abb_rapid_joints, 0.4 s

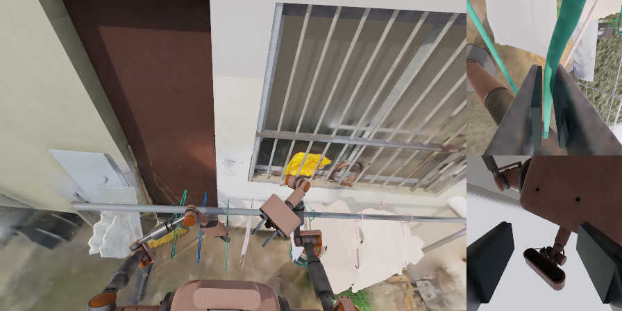R joints 164 -88 -99 -84 130 108 137, 238 -119 1765, -69 70 -17, -63 -70 -33, 47. L joints -130 -82 147 -106 -66 82 -58, 378 -1 1378, -20 -64 -74, -22 -71 67, 7. Camera -49 -1 2470, 71 -2 -71, 1 -100 4
T_ROB_R: MoveAbsJ [163.7,-88.4,-98.5,-83.8,130.0,108.4,137.0], vmax, fine, tool0;
T_ROB_R: g_MoveTo 46.9;
T_ROB_L: MoveAbsJ [-130.5,-82.0,147.0,-105.8,-66.4,82.0,-57.8], vmax, fine, tool0;
T_ROB_L: g_MoveTo 6.7;

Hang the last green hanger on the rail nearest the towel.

T_ROB_R: g_MoveTo 45.3;
T_ROB_L: MoveAbsJ [-127.6,-81.9,147.9,-107.2,-58.9,80.1,-54.4], vmax, fine, tool0;
T_ROB_L: g_MoveTo 0.0;
